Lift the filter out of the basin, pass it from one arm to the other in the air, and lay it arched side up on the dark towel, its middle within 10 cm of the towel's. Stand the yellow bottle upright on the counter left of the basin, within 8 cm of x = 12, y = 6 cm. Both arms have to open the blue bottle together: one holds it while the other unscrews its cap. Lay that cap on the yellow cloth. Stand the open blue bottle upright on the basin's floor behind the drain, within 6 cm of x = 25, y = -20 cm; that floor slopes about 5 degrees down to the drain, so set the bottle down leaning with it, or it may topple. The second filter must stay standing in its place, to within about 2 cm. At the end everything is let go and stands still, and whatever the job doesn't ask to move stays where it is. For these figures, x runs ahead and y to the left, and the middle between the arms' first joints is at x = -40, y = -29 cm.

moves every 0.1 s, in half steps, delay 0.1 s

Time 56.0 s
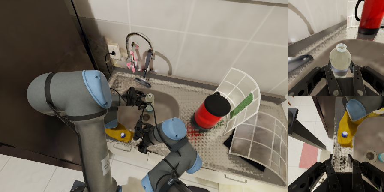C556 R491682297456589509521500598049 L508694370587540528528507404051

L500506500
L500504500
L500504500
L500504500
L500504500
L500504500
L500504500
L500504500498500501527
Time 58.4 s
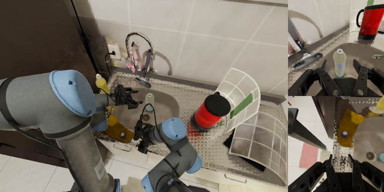C556 R491682297456589509521500598049 L493678366584540536536507407077

hold
hold
hold
hold
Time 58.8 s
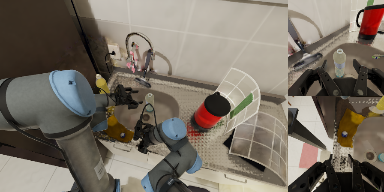C556 R491682297456589509521500598049 L493678366584540536536507407077

hold
hold
hold
hold
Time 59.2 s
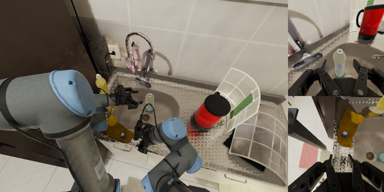C556 R491682297456589509521500598049 L493678366584540536536507407077

hold
hold
hold
hold
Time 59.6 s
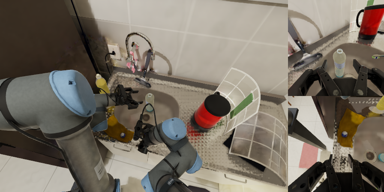C556 R491682297456589509521500598049 L493678366584540536536507407077

done
